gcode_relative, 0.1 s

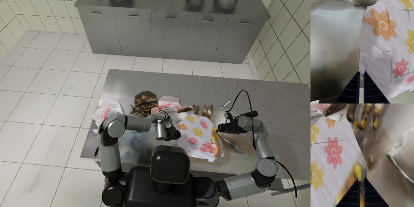R 433 -377 133, 32 35 -88, 12 -94 -33, 9. L 348 -86 134, 25 -38 -89, 6 -91 41, 9. Camera -131 29 1217, 57 3 -82, 9 -100 2

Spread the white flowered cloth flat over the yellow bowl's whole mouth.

T1 G91 G1 X0.1 Y-0.1 Z0.4 A0.0 B0.0 C0.0 S0.0
T2 G91 G1 X0.0 Y0.0 Z0.0 A0.0 B0.0 C0.0 S0.0
